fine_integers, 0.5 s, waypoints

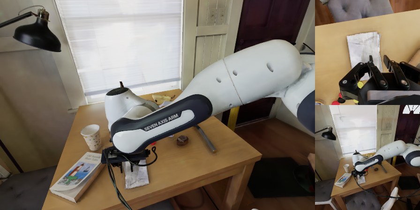R 790 139 32, 6 4 -100, 81 58 7, 36. Camera 469 435 536, 42 -78 -47, -89 -45 -6
79005,13863,3247,14230,27639,930,3618

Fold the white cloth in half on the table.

78085,13199,7009,14225,27636,920,3568
